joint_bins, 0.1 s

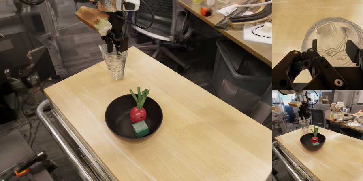R joints 12 14 5 -109 -2 123 18, 581 180 111, -1 0 -100, 0 100 0, 54. Camera 211 -345 542, 48 53 -70, 74 -67 0

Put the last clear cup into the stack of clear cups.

128 128 128 128 128 128 128 157
